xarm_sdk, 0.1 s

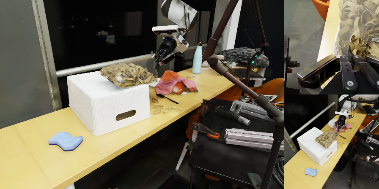R 580 5 221, 11 79 -60, 98 -19 -6, 8. Camera 231 794 430, 44 -82 -38, -88 -47 0
arm.set_servo_cartesian([579.5, 5.2, 221.3, -173.9, -52.6, 74.2])
arm.set_gripper_position(74)

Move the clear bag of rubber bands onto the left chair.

arm.set_servo_cartesian([578.3, 3.4, 223.2, -172.8, -52.6, 73.3])
arm.set_gripper_position(0)
